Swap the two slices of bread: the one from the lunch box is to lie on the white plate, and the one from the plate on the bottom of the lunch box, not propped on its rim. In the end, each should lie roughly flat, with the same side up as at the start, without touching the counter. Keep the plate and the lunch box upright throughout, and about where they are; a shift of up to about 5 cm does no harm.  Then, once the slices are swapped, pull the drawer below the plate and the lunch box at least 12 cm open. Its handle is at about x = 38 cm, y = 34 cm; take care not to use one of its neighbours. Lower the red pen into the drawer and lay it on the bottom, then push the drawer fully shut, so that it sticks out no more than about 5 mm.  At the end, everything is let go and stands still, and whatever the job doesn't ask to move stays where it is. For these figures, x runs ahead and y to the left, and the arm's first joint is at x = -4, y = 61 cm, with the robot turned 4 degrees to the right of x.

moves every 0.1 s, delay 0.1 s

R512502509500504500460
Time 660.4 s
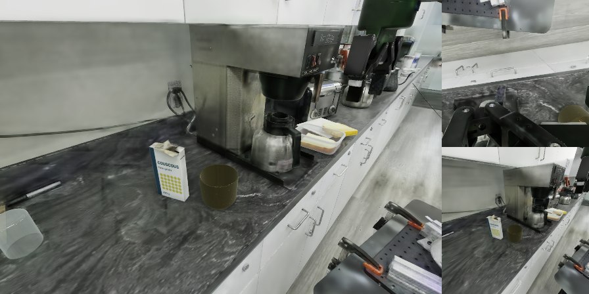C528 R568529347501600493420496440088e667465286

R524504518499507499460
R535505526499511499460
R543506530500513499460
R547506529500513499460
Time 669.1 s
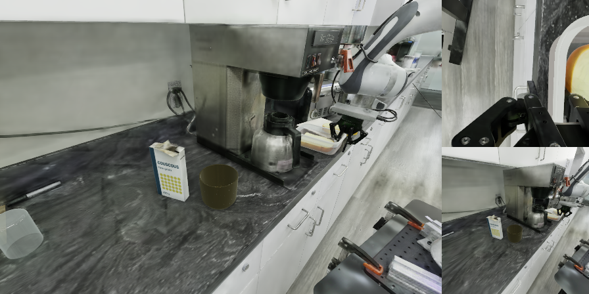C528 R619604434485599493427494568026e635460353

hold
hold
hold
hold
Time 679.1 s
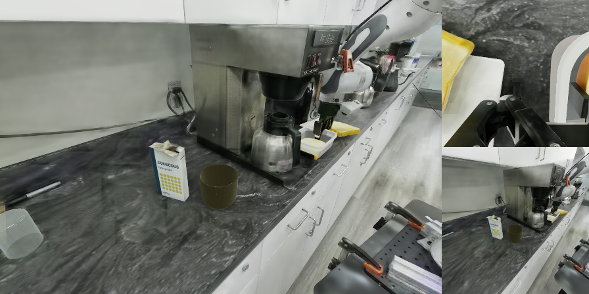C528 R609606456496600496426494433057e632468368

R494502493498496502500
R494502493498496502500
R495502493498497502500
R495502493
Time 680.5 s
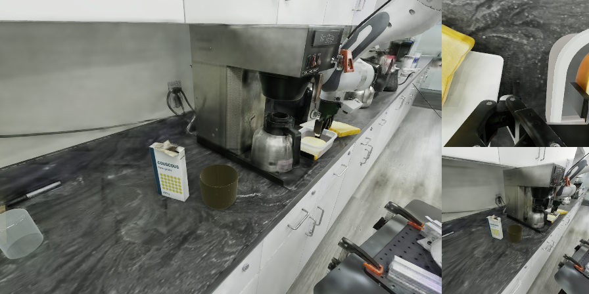C528 R608603456494600496428493431057e633467366

R496474492496500502500
R494475491496499502500
R493476490496499502500
R491478489494499503500
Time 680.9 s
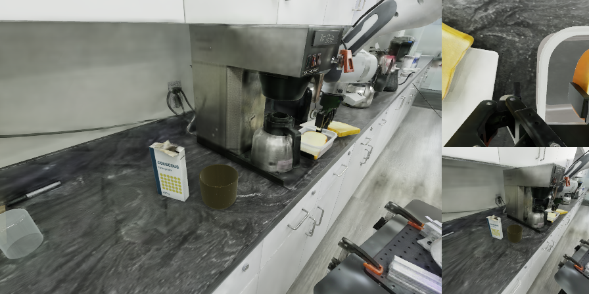C528 R607596455492600494428490431057e634465362

R490479488493499505500
R488481487491499507500
R486483486489499509500
R486487486486499511500
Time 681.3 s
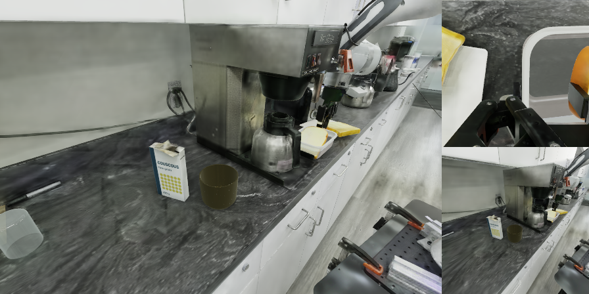C528 R605589452487599490429484431057e635463359

R485491486484499513500
R486495487484499514500
R486499489483498514500
R488503492483498514500
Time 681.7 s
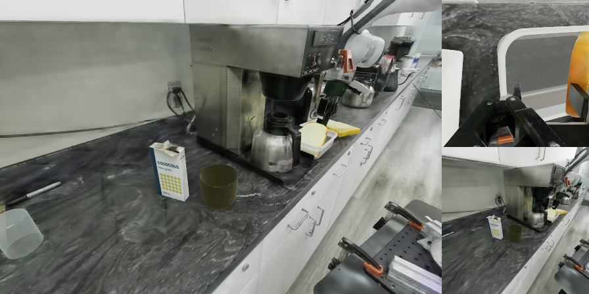C528 R601584448474594479432467435057e636462359

R489506494483498513500
R490508497484498513500
R491509499484499513500
R493508502485499514500
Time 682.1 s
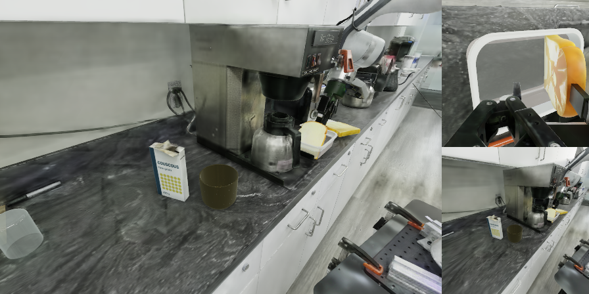C528 R597582443462585464439448441057e638465363

R495508503485499514500
R497508504486499513500
R497507505486499513500
R498505505487499512500
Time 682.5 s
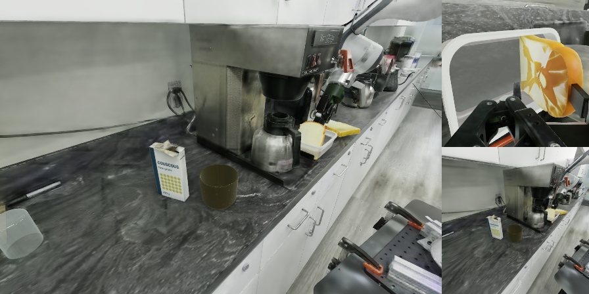C528 R593582439451574454447433448057e640468369

R499502506487500512500
R503496510490500509500
R506490513491500508500
R508491515495500504500
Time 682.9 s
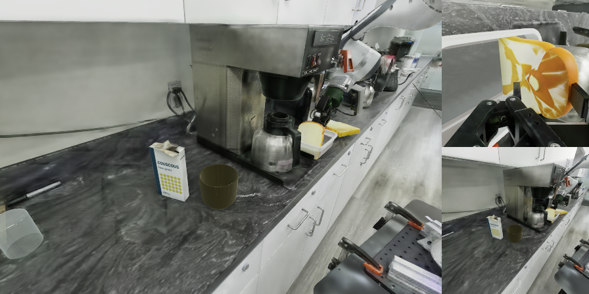C528 R590580436442560444457420458057e642473375

R509495515497500502500
R510500515
R510503513
R510505513
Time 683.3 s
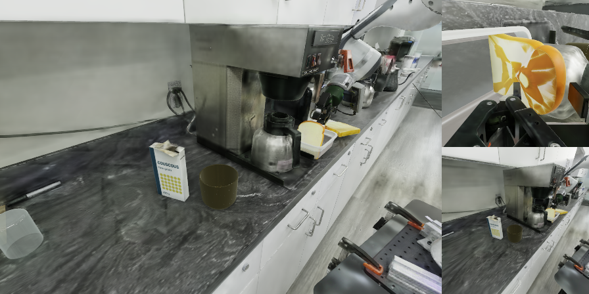C528 R590577437441556442461417460057e643474376

R510505513
R510505512
R509504509
R506502506
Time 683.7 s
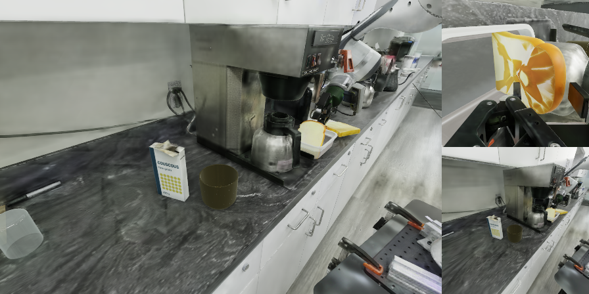C528 R591578439440555442461417461057e644476378

R504501502
R502500499
R501499498
R500499498
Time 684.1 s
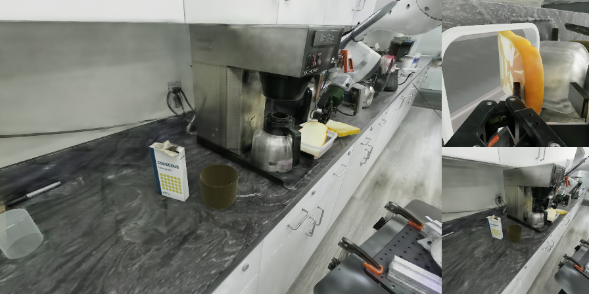C528 R592579441440555442461417461057e644477379

R499499497
R499499498
R499499498
hold
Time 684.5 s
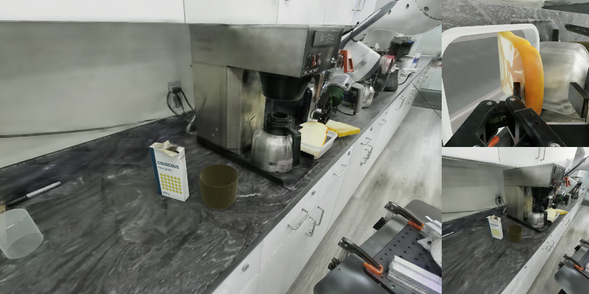C528 R592579440441555442460417461057e644477379

hold
hold
hold
hold
R500500498
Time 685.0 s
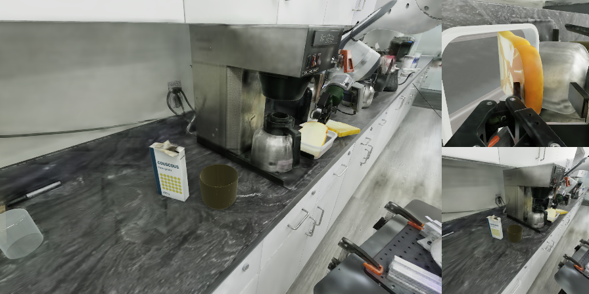C528 R592578441441556442460417461057e644477379

R500501498
R500501498
R500501498
hold
hold
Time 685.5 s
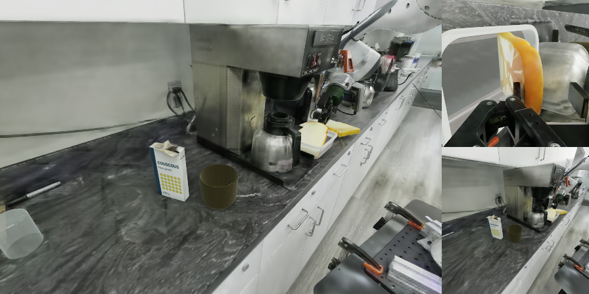C528 R592578440441556442460417461057e644477379

hold
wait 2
R500507502504500497500
R501512502507500494500
R501514502509500492500
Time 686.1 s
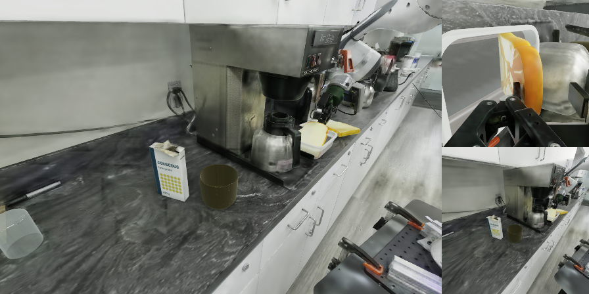C528 R592579440441557443459418461057e643476378

R501510500507500493500
R501508499507500493500
R502508499506500493500
R503510500507500493500
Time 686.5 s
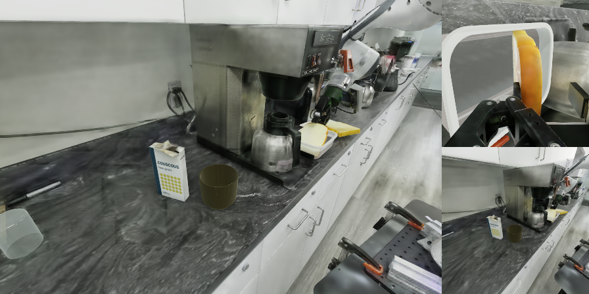C528 R592582441445564447454423455057e642474376

R503511500507500493500
R502511500506500493500
R502507499504500495500
R501504499502500497500
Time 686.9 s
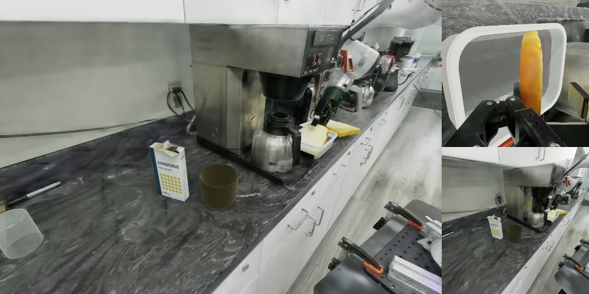C528 R593585441449571452449430450057e640472373

R501502500
R502502500
R501502501
R501502501
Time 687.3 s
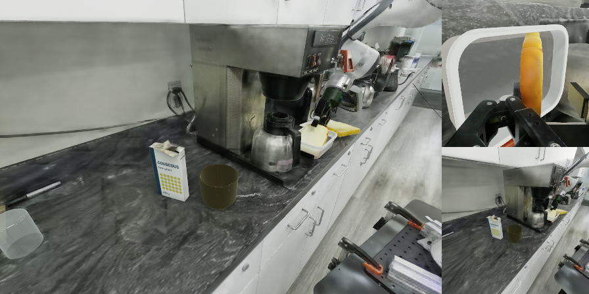C528 R593585441450572452448431449057e640471373

hold
R500501501500500499460
R499501500500500499460
R499500500500500500460
